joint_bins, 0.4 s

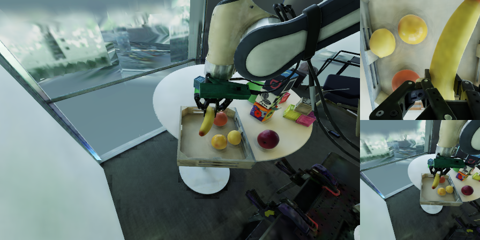R joints -40 30 55 -116 -33 129 73, 578 118 124, -1 -1 -100, 61 79 -1, 35. Camera 315 438 493, 58 -39 -72, -55 -83 0

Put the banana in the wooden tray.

147 141 106 130 118 142 135 30
